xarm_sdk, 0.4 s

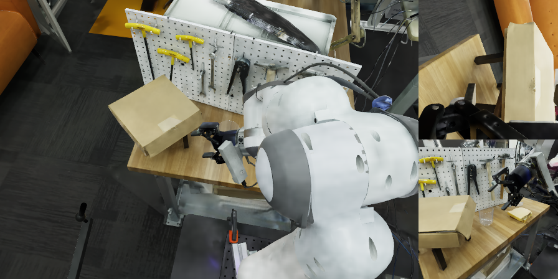R 360 291 225, 7 86 -50, 33 45 83, 87. Camera -130 162 1086, 51 9 -85, 18 -98 0
arm.set_servo_cartesian([359.7, 291.0, 224.8, 121.0, -14.7, 166.8])
arm.set_gripper_position(846)

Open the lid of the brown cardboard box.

arm.set_servo_cartesian([365.1, 317.2, 217.9, 117.6, -14.4, 166.8])
